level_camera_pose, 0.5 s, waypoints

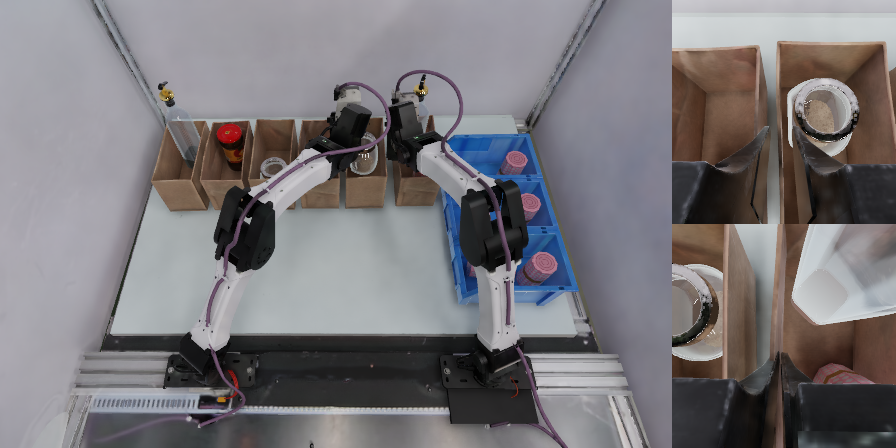R 149 824 714, 3 64 77, 100 -2 -1, 3. L 11 792 729, 2 47 88, 100 -2 -1, 19. Camera 951, -2 86 51, 100 2 0
R537706429503564577600498499003 L503698432502547588600498499019

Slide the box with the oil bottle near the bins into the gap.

R537705430500563577600501500015 L503696432501545589600497500018
